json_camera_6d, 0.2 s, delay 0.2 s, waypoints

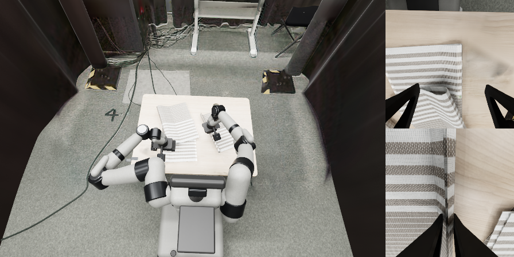R 114 22 1431, -2 46 89, -93 32 -19, 14. L -167 124 1256, -2 49 87, -100 -4 0, 89. Camera 1299, 2 -47 -88
{"right": {"position": [0.114, 0.022, 1.431], "rotation": [0.375, 0.827, -0.418, -0.927, 0.324, -0.189], "gripper": 0.014}, "left": {"position": [-0.167, 0.124, 1.256], "rotation": [-0.030, 0.872, -0.488, -0.999, -0.036, -0.002], "gripper": 0.089}}

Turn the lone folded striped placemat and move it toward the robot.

{"right": {"position": [0.115, 0.029, 1.435], "rotation": [0.370, 0.827, -0.424, -0.929, 0.316, -0.194], "gripper": 0.000}, "left": {"position": [-0.169, 0.122, 1.256], "rotation": [-0.030, 0.872, -0.488, -0.999, -0.036, -0.002], "gripper": 0.089}}
